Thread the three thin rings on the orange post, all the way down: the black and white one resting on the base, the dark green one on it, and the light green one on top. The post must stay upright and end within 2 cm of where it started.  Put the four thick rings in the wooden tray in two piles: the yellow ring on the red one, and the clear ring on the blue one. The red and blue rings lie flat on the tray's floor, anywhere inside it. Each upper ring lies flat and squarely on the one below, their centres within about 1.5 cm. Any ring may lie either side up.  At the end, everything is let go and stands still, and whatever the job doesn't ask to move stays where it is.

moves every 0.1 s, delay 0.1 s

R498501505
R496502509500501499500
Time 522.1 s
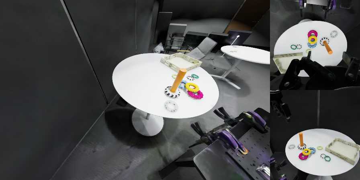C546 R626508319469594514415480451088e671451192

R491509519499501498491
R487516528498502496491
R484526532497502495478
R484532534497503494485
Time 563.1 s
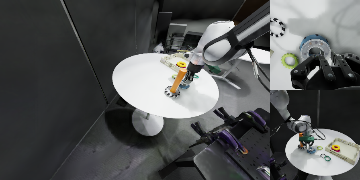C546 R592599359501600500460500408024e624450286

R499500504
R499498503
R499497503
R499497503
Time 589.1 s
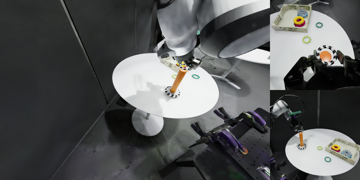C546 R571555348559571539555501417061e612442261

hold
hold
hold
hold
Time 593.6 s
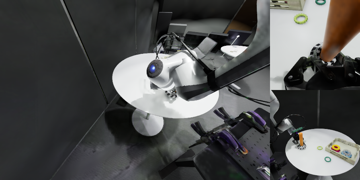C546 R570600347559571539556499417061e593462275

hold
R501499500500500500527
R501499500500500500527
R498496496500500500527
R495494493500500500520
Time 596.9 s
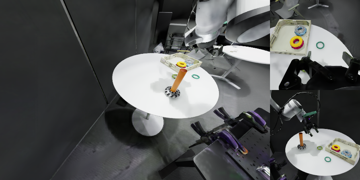C546 R611553376559571539554502416088e625439267

R526533521
R524535521
R522537520
R521538520
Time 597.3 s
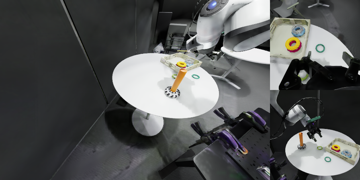C546 R620562381559571539555500417088e624442273

R519538521
R518539522
R517539523
R517540524
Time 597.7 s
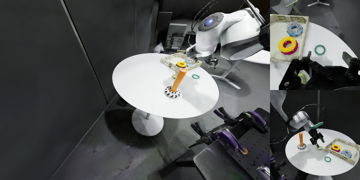C546 R627575385559571538555499417088e621448281

R517540524
R516539524
R511529520
R509525518
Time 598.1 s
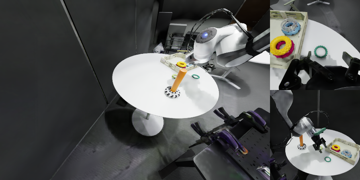C546 R632586389559571538555499417088e619453288

R506521517
R506518516
R505516515
R504512513
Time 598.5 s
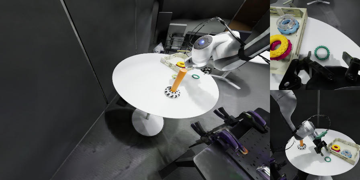C546 R635592391559571538555499416088e618458292

R503510512
R502509511
R502509511
R502509510
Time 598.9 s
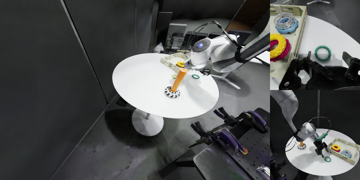C546 R636596392559571538555499416088e617461294

R502509510
R502508510
R501505510
R500502509
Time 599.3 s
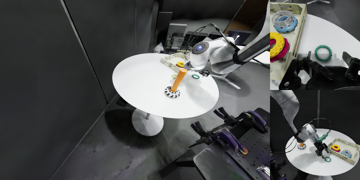C546 R636599392559571538555499416088e616462296

R500500509
R500499508
R500499508
R500500506
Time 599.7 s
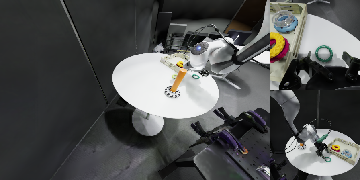C546 R637599393559571538555499416088e616463296

R500500504
R499501502
hold
hold
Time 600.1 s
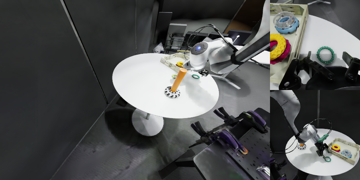C546 R637599395559571539555500417088e616464297

hold
hold
hold
hold
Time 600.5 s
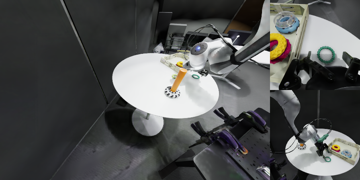C546 R636599395559571539555500417088e616464297

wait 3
R505502499
R509506500
R509511500500501500500
R508514500
R505515501
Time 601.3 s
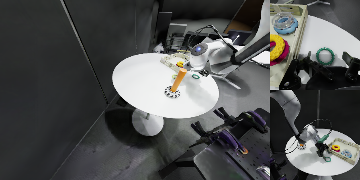C546 R638600395560570539555500416088e616465298

R503514503
R502511504
R502511505
R501511504
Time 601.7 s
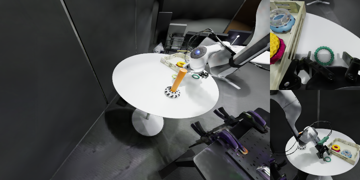C546 R640604394560570538554499416088e615467299

R501510504
R500508504
R500505504
R500503504
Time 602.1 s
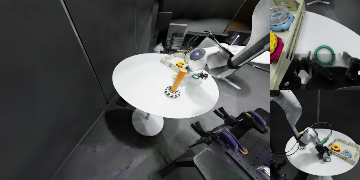C546 R640606394560570538554499416088e614469300

R500502504
R500502503
R501502502
R501502501499501501460
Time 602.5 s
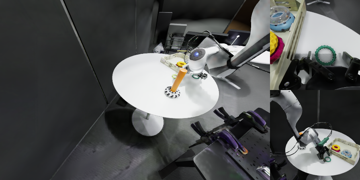C546 R640606395560570539555500416088e614469300

R500502501499501501460
R499501500499501500460
R498501499499500500460
R497501498499500500460
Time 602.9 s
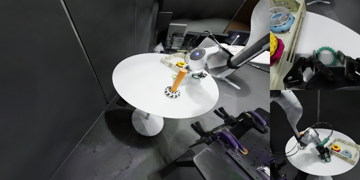C546 R640607396560570539554500416064e615469301

R498501497499500500460
R499501497499500500460
R499501497499500500460
R499501497
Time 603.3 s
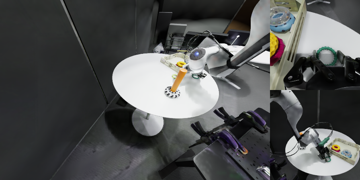C546 R640607396559570539554500416063e615469301

R499501497
R499501497
R499501497
R499501497
R500501497
R500501497
R500498495
R500495493
R498485490
R496475487
R492457487
R490441489
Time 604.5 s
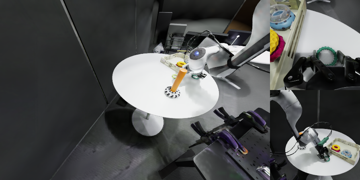C546 R638606394559572538555500416063e615467299

R486424488
R482414485
R489432486
R487432480
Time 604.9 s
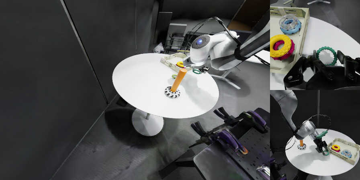C546 R632589393558572538555500416063e618457292

R486433477
R479430472
R472426468
R470434466
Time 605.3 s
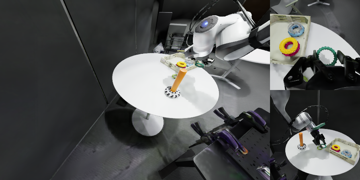C546 R625572388559571538555499416063e621448281

R471443466
R473456468
R475465470
R474472471
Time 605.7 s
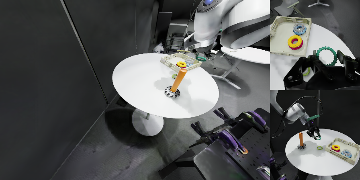C546 R613558379559571538555499417063e624441271

R473476472
R471480472501501500490
R470482473
R469485473
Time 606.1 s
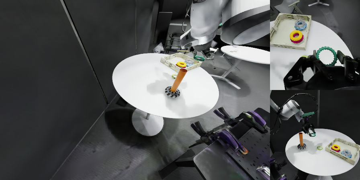C546 R602553370559572538556498417063e623439266

R469487474503502500490
R468489475504502500490
R467490476504503500490
R466491477504503500490
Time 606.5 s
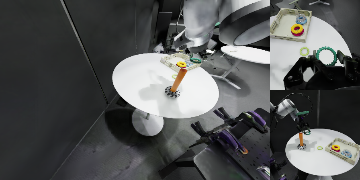C546 R591553361558572538558496418062e622439263

R467492480504504501490
R476493489504504501490
R480496493504504500490
R483498496504504500490
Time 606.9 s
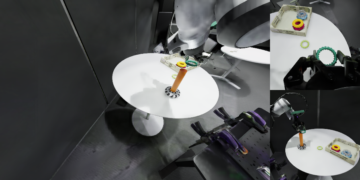C546 R581552352558572539558497419062e619439261

R483500497504504500490
R484500497504504500490
R487498500504504500490
R490499502504504500490
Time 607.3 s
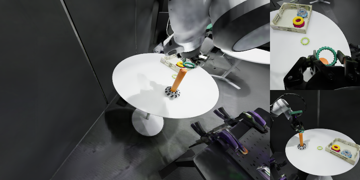C546 R576553349558572539559497419062e617440261

R492499503504504500490
R493500504504504500490
R493501503504504500490
R493501503504504500490
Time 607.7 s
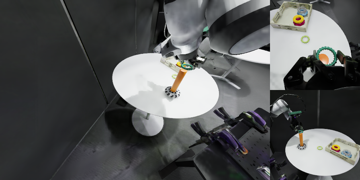C546 R574555348558572539559497419062e616440262

R494500504504504500490
R496498505504504500490
R497496507504504501490
R498495507504504501490
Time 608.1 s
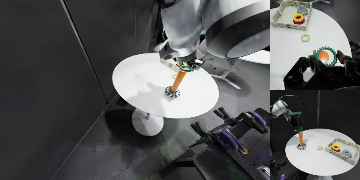C546 R573556347558572539559496419062e615441262

R498495507504504501490
R499495507504504501490
R499495507504504500490
R500497506503503500490
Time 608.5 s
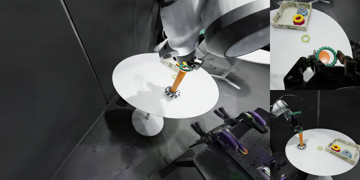C546 R572555347558572539557498418062e615441262

R500499504
R501500502
hold
hold
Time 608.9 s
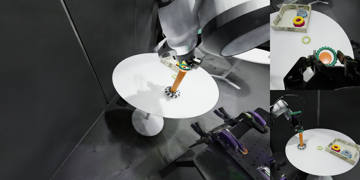C546 R572555348559571539555500416062e614442263

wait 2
R500503501
R500507501
R500512501
R500516501
R499519501
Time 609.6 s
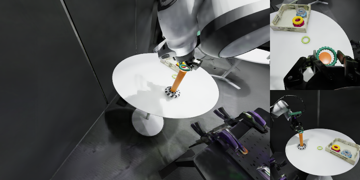C546 R573556348560571538554500416062e613442263

R498520502
R497526503
R497531503
R497540504
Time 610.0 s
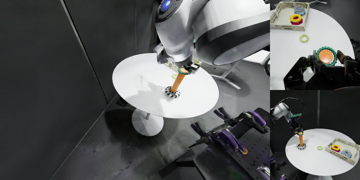C546 R573562347560571537553499415062e611444265

R497546504501497501490
R497551504501497500490
R497553504
R497550504
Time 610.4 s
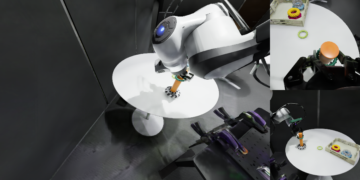C546 R573576347560570537554498416062e605449269

R496544505
R495537506
R495524506501498502490
R495519506501498502490
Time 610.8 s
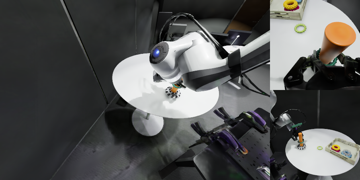C546 R573587346561570537554498416062e601454273

R495516505501497502490
R495516505501497502490
R496516504501497502490
R496515504501497501490
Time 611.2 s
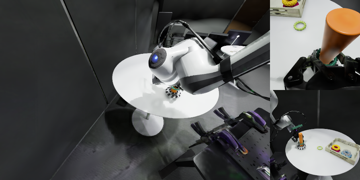C546 R572591347561570537554498416062e599457275

R496514504501497501490
R496514504501497501490
R496514504501498502490
R496511504501498502490
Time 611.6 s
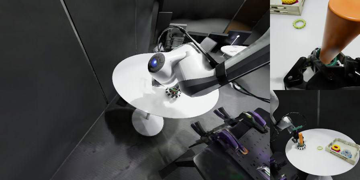C546 R572594347561570537554498416062e597458276

R496508505501497502490
R496505505501497502490
R497504504501497502490
R497503504500497501490
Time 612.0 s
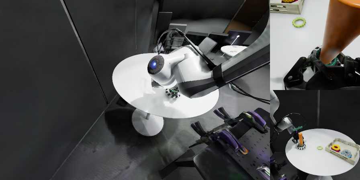C546 R572596347561570537554499416062e597459276

R497503503500497501490
R498503502
R499503501
hold
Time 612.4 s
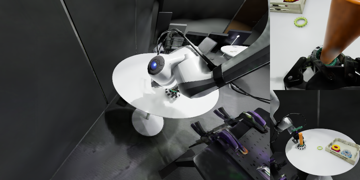C546 R571597348559570539555499417062e597460276

hold
hold
hold
hold
R501499500500501501525
